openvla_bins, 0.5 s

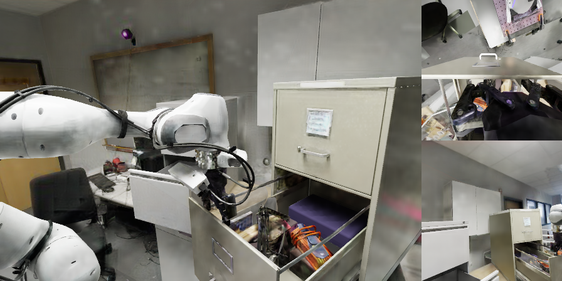R 16 223 599, 6 96 26, -56 -18 81, 88. Camera 768, -4 -97 -25

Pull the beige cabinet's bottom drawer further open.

120 116 117 128 128 128 255
